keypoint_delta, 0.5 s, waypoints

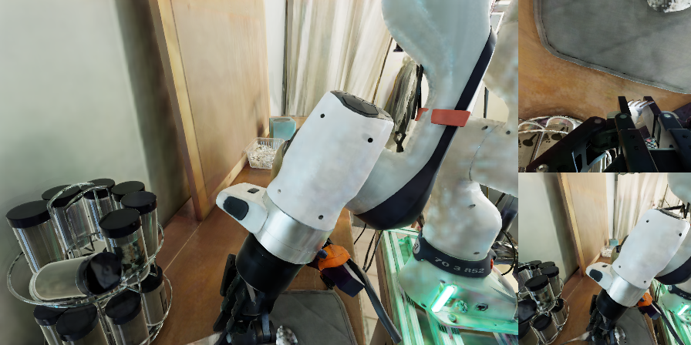R -54 353 223, -45 89 -11, 33 5 -94, 19. Camera 416, -1 43 90, 100 2 0

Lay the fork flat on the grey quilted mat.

R507499534513501450510499492
